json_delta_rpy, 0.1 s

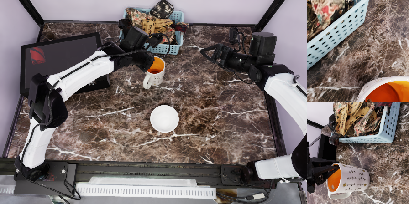R 424 -239 202, 54 69 -48, 18 -65 -73, 95. L 460 -13 111, 45 -44 -78, -71 -71 0, 11. Camera -6 -36 824, 36 1 -93, 3 -100 0

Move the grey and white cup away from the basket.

{"left": {"grip": 0.00}}
